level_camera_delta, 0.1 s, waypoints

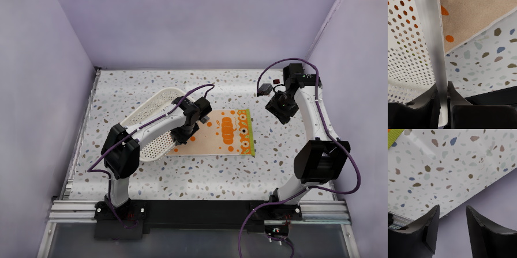R 357 790 467, 3 98 19, 64 -17 75, 39. L -75 861 396, -14 98 14, 71 20 -67, 10. Camera 980, -1 88 47, 100 1 0

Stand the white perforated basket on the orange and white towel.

R500500500500499500501 L561508498499553502490
